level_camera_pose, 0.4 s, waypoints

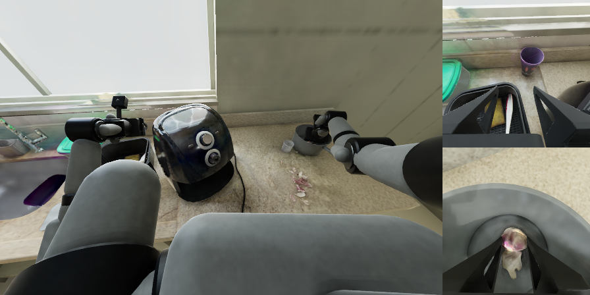R 498 522 574, 16 87 47, 96 -2 -28, 42. L -352 360 474, -5 57 82, 100 0 6, 65. Base. Camera 545, 1 71 70, 100 -1 0
R624631394516587547596498472042 L412590368495557582600500506065 B500500500

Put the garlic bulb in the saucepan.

R623631394516588546596498472035 L412590368495557582600500506066
